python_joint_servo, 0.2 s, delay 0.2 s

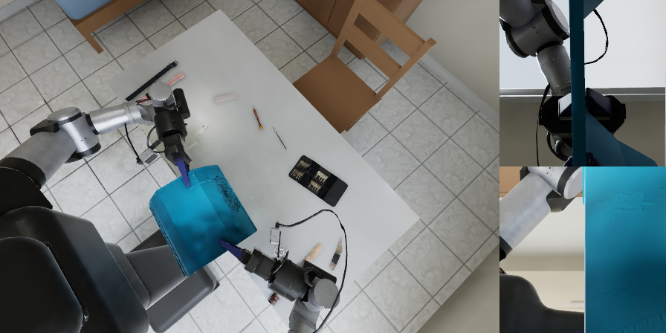R joints -43 -56 48 -71 -156 92 -112, 270 -98 201, -33 95 0, 1 0 -100, 7. L joints -32 45 -24 -71 141 97 -80, 287 92 201, -37 -93 1, 0 0 -100, 5. Camera 355 -120 892, 15 20 -97, 78 -62 -1
right.servo_j([-0.742, -0.971, 0.842, -1.233, -2.729, 1.612, -1.949])
right.gripper.move(0.007)
left.servo_j([-0.558, 0.791, -0.416, -1.235, 2.452, 1.686, -1.392])
left.gripper.move(0.005)

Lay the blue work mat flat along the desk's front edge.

right.servo_j([-0.743, -0.971, 0.843, -1.233, -2.730, 1.612, -1.951])
right.gripper.move(0.000)
left.servo_j([-0.558, 0.792, -0.417, -1.234, 2.454, 1.686, -1.390])
left.gripper.move(0.023)
